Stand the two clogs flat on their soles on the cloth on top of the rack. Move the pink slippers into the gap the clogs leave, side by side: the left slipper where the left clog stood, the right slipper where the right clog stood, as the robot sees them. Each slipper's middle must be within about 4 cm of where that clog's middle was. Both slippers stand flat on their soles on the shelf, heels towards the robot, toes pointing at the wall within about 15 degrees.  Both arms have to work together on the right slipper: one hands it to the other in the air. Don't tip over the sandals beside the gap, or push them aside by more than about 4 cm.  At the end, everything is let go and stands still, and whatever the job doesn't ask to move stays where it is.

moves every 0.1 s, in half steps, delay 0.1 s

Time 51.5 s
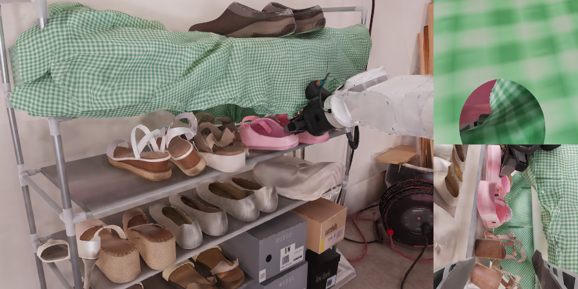C517 R616548471405509529491400502050e712484411 L545556468456544578584490553022e581518337

L518472463509510506500
L521468452508512508500
L512472422508520510500
L509476403509528513500
L499484392507528514500
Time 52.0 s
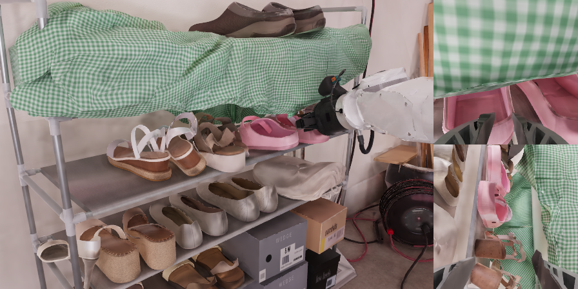C517 R616548471405509529491400502050e712484411 L549551452466536587592494539022e577515321

L502482397505528512500
L498486427504520509500
L498490454503512505500
L499490481501506502500
L498496493
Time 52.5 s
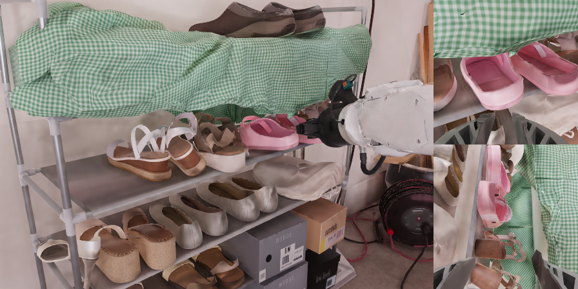C517 R616548471405509529491400502050e712484411 L549549436478532592597500523022e567506301

L499496502
hold
hold
hold
hold
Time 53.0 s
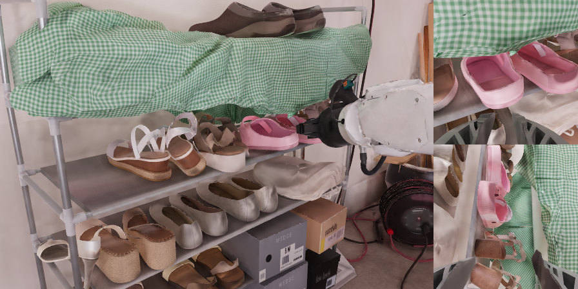C517 R616548471405509529491400502050e712484411 L549549436478531592597500523022e566506300

hold
hold
hold
hold
hold
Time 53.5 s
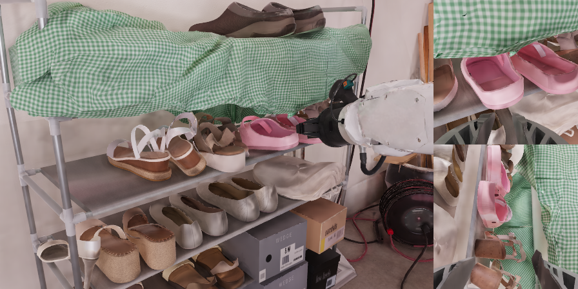C517 R616548471405509529491400502050e712484411 L549549436478531592597500523022e566506300

hold
hold
hold
hold
hold
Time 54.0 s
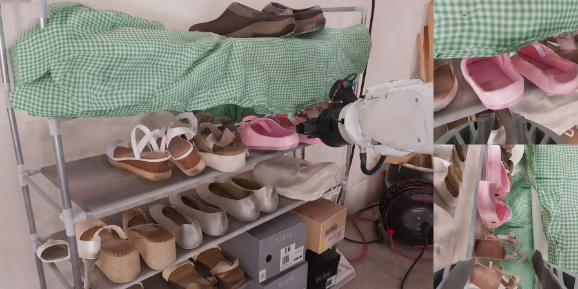C517 R616548471405509529491400502050e712484411 L549549436478531592597500523022e566506300

done
